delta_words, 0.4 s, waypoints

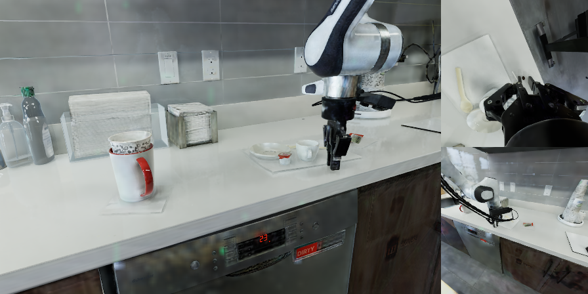R 276 266 663, -1 100 -3, -7 -3 -100, 24. Camera 286, -1 30 95, 100 4 0

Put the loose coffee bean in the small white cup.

R right 1 down 5 away 1 tipaway 1 tipright 1 close 24
